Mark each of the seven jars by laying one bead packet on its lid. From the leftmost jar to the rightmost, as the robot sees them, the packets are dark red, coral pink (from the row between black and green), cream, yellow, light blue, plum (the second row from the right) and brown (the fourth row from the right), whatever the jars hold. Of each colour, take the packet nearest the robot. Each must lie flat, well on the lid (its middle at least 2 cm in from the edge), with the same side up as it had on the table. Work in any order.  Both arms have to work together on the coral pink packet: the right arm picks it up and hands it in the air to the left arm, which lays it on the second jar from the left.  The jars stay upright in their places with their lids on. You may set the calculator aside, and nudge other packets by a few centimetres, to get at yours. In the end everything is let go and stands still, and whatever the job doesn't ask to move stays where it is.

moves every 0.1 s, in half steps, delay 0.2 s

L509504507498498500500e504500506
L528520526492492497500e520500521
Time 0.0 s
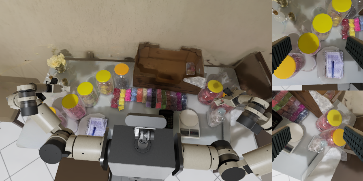C559 R627708368505582557583465543076e669660283 L400710379505585553600500491076e356690349

L556544550486484495500e539506539
L580570570482476497500e563512557
L597600581480472500500e582524568
L613634583480472502500e596542573
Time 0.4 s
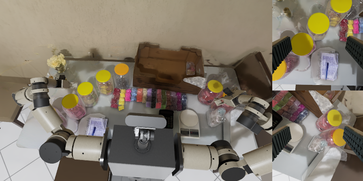C559 R627708368505582557583465543076e669660283 L409717388503589546600497501076e363691355

L622666577484472505500e608560572
L627690560491478509500e617578563
L627702536495486508500e620594549
L629702508498492506500e619602531
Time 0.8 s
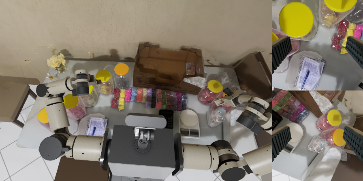C559 R627708368505582557583465543076e669660283 L439754408491593535597500525076e388704370

L625690482e611600511
L615668463502506500500e598592496
L601638452502508498500e579578488
L575600454500508498500e561558485
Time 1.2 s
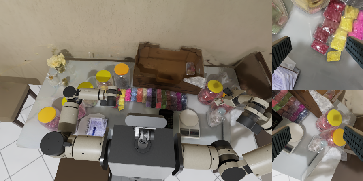C559 R627708368505582557583465543076e669660283 L464791407488593535596502528076e409722375

L544554468502506498500e533532489
L515518487e512512495
L502504498
hold
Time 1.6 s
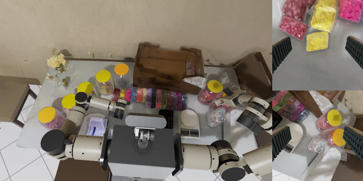C559 R627708368505582557583465543076e669660283 L478809400491593537597500523076e421733373

hold
hold
L500510502498502500475
L500518502498504500475
L500520502500502500482
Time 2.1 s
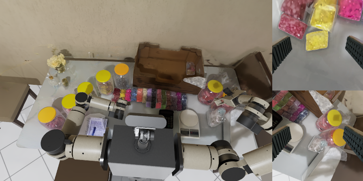C559 R627708368505582557583465543076e669660283 L478810400492593536597500523073e421734373

L500522500
L498522498
L498522500
L500514500
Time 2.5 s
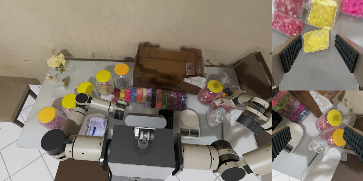C559 R627708368505582557583465543076e669660283 L478814400492593536598500521051e420736372

L500508500
L500510500
L500508500
L500506500
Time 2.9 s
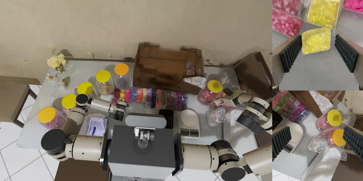C559 R627708368505582557583465543076e669660283 L478817400492593536598500521051e420738372

L500504500
hold
L500502500500500500460
L500502500500500500460
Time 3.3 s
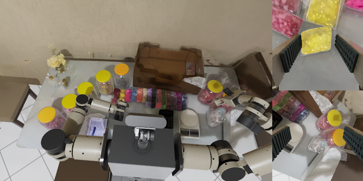C559 R627708368505582557583465543076e669660283 L478818400492593536598500521051e420738372

L500500500500500500462
L500500500500500500463
L500500500500500500463
L500500500500500500463
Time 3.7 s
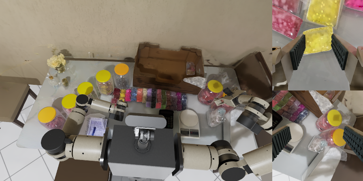C559 R627708368505582557583465543076e669660283 L478819400492593536598500521039e420738372

L500490500
L500478500
L500476500
L500476500
L500474500
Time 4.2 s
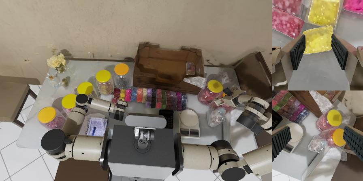C559 R627708368505582557583465543076e669660283 L478815400492593536598500522039e420737372

L502474502
L502486502
hold
hold
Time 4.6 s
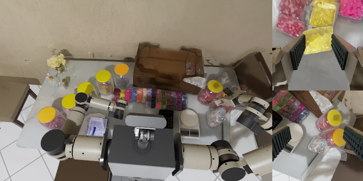C559 R627708368505582557583465543076e669660283 L478811400492593536598500522038e420734373

hold
L490476527504498504490e502486502
L467412587513494511490e503448508
L444342631519488515490e501412510
L434306626519486515490e500396504
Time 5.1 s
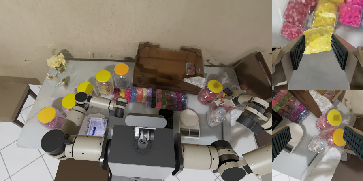C559 R627708368505582557583465543076e669660283 L475805406489592539597502523038e420730373

L441318591513488511490e500404498
L464380547506494504490e498438496
L487454515e496478498
L498492504
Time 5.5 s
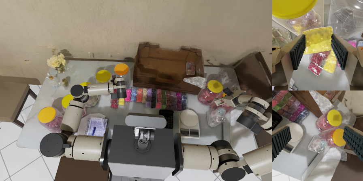C559 R627708368505582557583465543076e669660283 L462766429477585547594508532038e421712374

hold
hold
hold
L493500509498498500490e496500500
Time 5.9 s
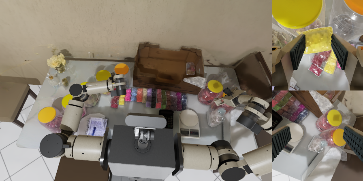C559 R627708368505582557583465543076e669660283 L461765429477585547594508532038e420710374

L472496530494496496490e488500503
L450492552487494491490e476500504
L433490563485494487490e472498504
L427490564489494485490e470498504
L434492553491494485490e474498502
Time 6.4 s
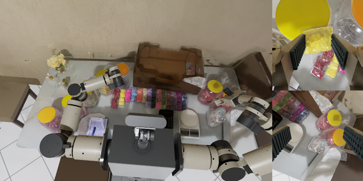C559 R627708368505582557583465543076e669660283 L451764440480590539594505535039e417709374

L456496532495496490490e486498501
L483498509e494500500
hold
hold
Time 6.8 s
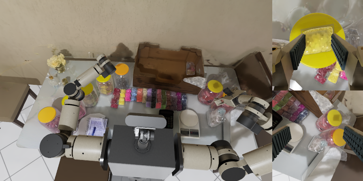C559 R627708368505582557583465543076e669660283 L442763447486593535593500537039e412709375

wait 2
L500510500
L500518500
L500520500
L500518500
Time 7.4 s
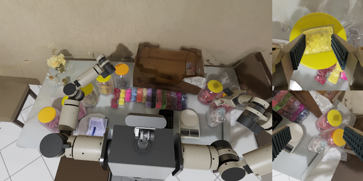C559 R627708368505582557583465543076e669660283 L442764447486593535593500537038e412710375

L500512500
L500508500
L500508500
L498504500498500500517
